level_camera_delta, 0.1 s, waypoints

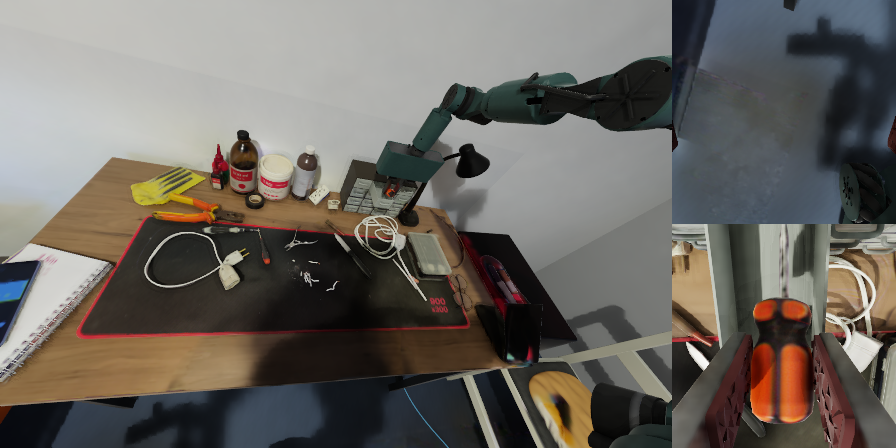R 275 381 529, 0 99 12, 100 -1 7, 22. L -397 887 -161, -11 96 27, 92 0 40, 86. Base. Head -28 52. Camera 558, 20 72 67, 96 -27 0

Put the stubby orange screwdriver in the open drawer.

R495506510501499501487 L500500500500500500500 B500500500 E501500
